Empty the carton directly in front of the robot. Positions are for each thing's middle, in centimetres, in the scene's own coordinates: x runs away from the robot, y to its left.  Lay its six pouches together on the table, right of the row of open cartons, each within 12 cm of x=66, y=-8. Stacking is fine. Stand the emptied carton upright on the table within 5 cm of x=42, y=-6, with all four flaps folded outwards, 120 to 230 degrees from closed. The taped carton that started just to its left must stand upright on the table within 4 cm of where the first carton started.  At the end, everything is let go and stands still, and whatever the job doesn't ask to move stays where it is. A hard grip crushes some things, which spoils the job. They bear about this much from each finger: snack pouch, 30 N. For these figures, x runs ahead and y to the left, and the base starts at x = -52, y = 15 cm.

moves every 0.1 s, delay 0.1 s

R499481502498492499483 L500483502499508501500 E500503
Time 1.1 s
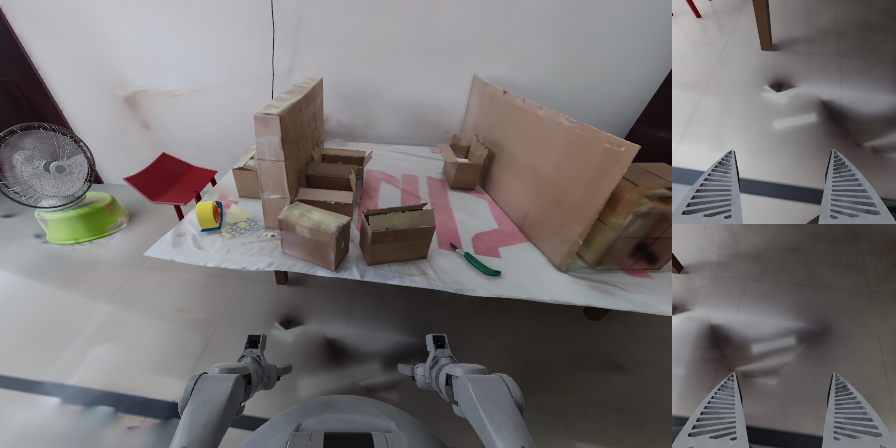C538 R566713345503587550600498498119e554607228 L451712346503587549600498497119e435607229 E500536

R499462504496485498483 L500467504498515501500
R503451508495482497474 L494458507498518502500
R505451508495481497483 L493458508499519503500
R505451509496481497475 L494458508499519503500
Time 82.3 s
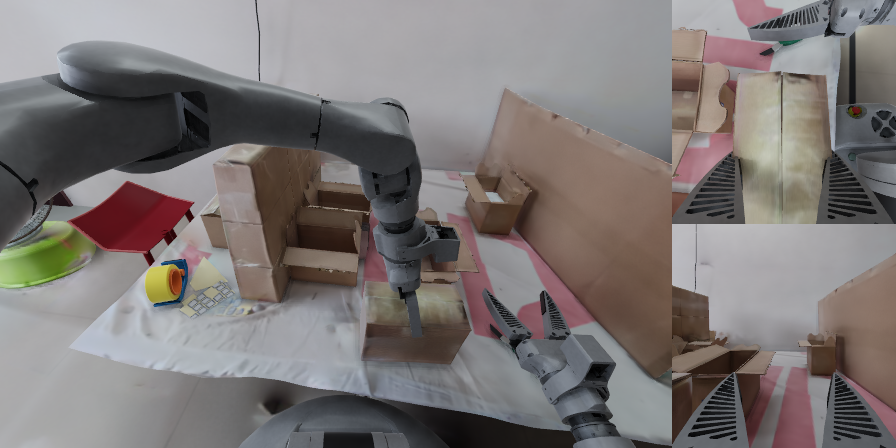C538 R602627349503500600600500497119e616577202 L545631339525597498497499400111e455510317 E500536

L510506500e513496498
L510510500e514498498
L513509503
L513509502
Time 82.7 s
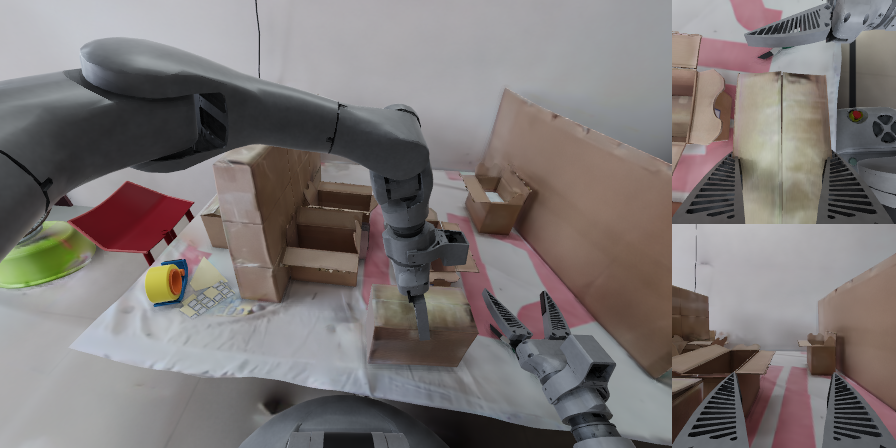C538 R603627349503500600600500497119e616577202 L549633339525597497497498400110e460510317 E500536

L512512500
L510511501
L506509502
L502507503
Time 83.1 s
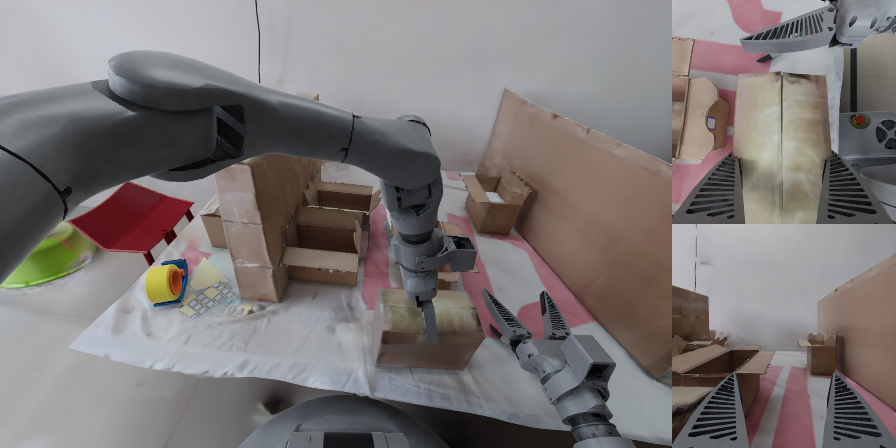C538 R603627349503500600600500497119e616577202 L552637338525597497497498400110e463512317 E500536

L501498503501500500514
L501490503501500500511e501489497
L501489503501500500510e501487497
R499489499 L500476503
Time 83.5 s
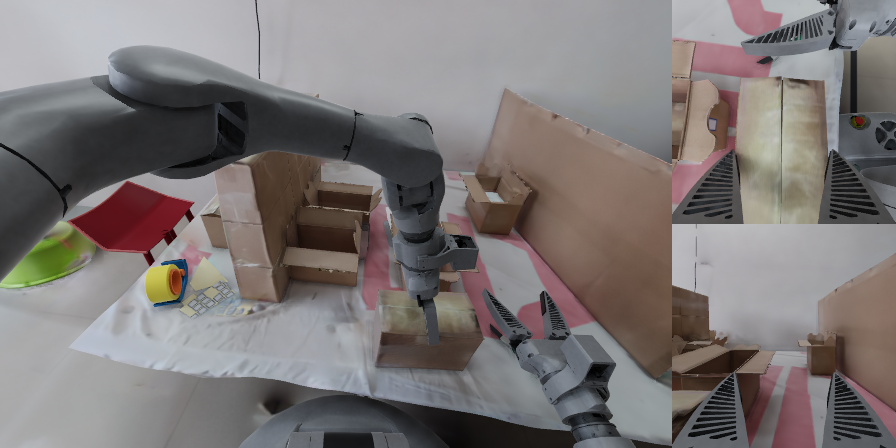C538 R603627349503500600600500497119e617575202 L552634339525597498497498400118e464509316 E500536

R499478500 L500462501
R499474499 L499454503
R498476498 L498454503
R497488497 L498472503
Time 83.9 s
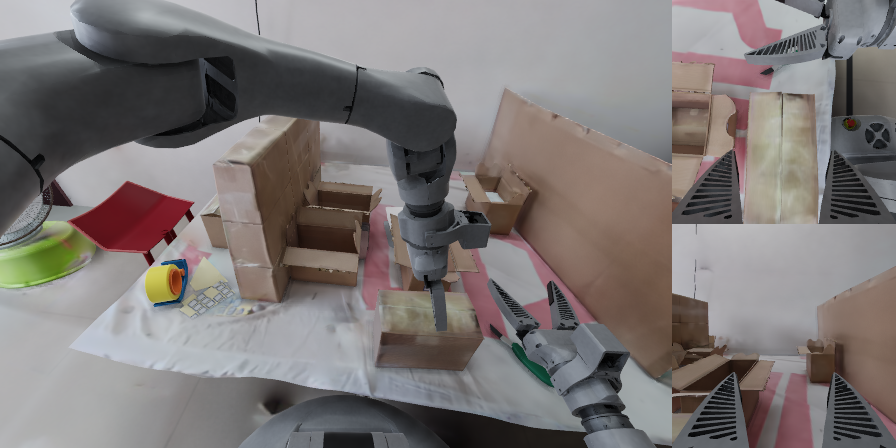C538 R603616350503499600600500497119e620570202 L553617338526597497496498400119e463502314 E500536

R497499497 L498491503
L498501501
L498502500
L498501500
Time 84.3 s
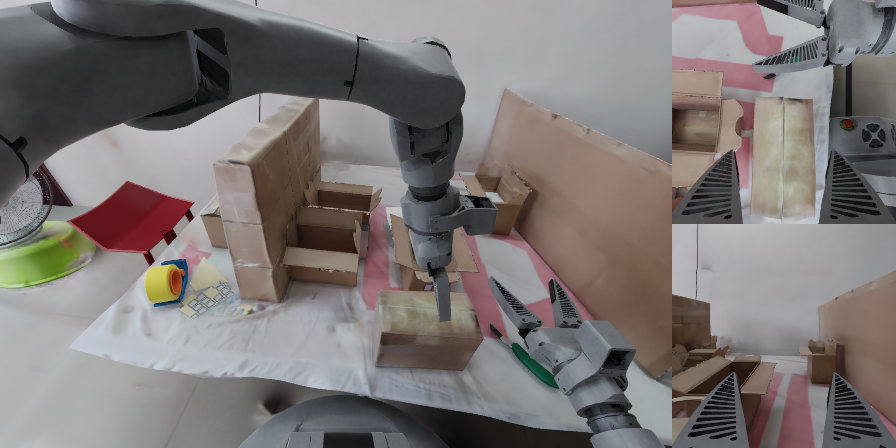C538 R602616349503500600600500497119e622568202 L553615339526597498496499400119e463498313 E500536

L498501500
hold
hold
hold
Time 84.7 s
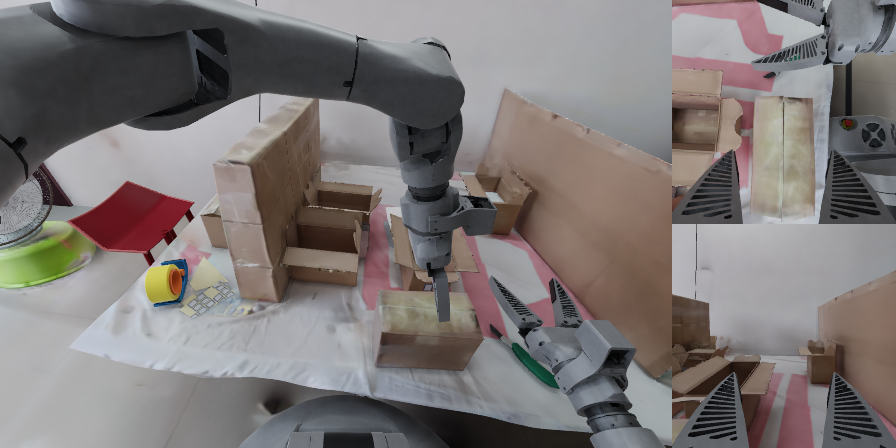C538 R602616349503500600600500497119e622568202 L553615339525597498497499400119e462498313 E500536

hold
hold
hold
hold
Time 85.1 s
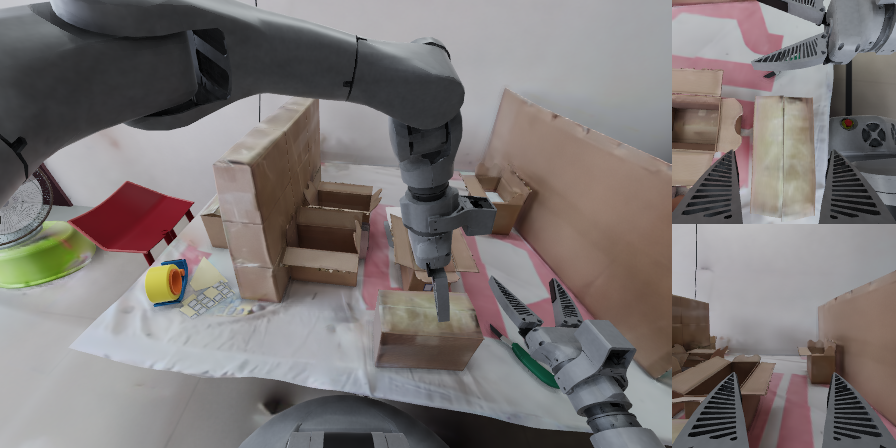C538 R602616349503500600600500497119e622568202 L552615339525597498497499400119e462498313 E500536

hold
hold
hold
hold
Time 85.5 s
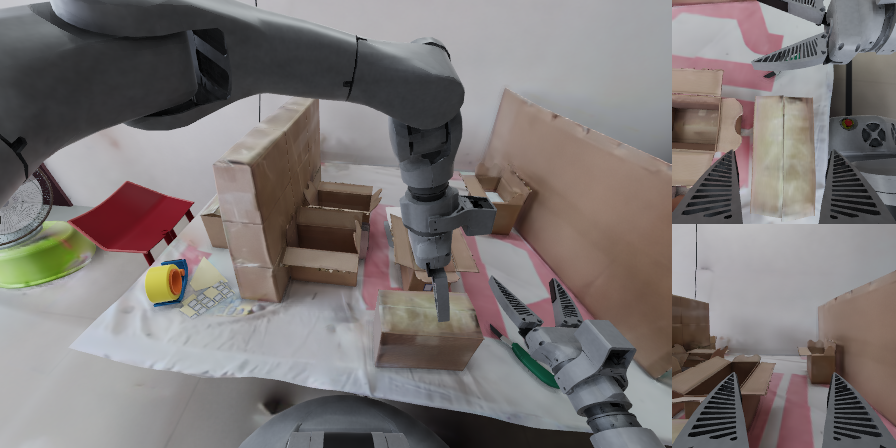C538 R602616349503500600600500497119e622568202 L552615339525597498497499400119e462498313 E500536

done
